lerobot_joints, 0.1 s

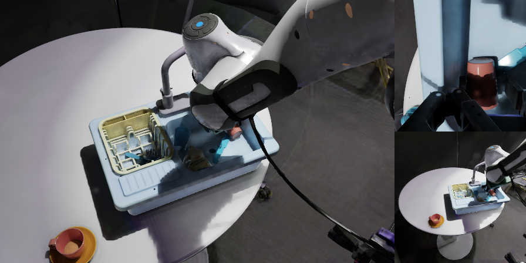R joints 10 36 -17 -106 -8 138 26, 620 -111 60, -6 -26 -97, 41 87 -26, 49. Camera 262 414 772, 43 -49 -76, -75 -66 0
{"j1.pos": 9.8, "j2.pos": 35.5, "j3.pos": -16.7, "j4.pos": -106.1, "j5.pos": -7.9, "j6.pos": 138.1, "j7.pos": 26.3, "grip.pos": 59}

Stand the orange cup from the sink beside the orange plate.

{"j1.pos": 9.8, "j2.pos": 35.5, "j3.pos": -16.7, "j4.pos": -106.1, "j5.pos": -7.9, "j6.pos": 138.1, "j7.pos": 26.3, "grip.pos": 55}
